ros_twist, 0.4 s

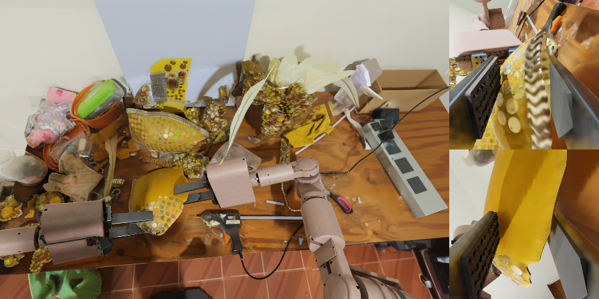R 515 -98 79, -7 96 -27, -38 -28 -88, 36. L 447 -19 112, 10 -96 -27, -48 19 -86, 33. Camera 351 -137 683, 43 -13 -90, -10 -99 9

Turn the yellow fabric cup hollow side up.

right_twist: {linear: {x: -0.005, y: 0.002, z: 0.036}, angular: {x: 0.09, y: 0.13, z: -0.03}}
right_gripper: {position: 0.000}
left_twist: {linear: {x: 0.000, y: 0.005, z: 0.046}, angular: {x: -0.09, y: -0.01, z: 0.05}}
left_gripper: {position: 0.000}
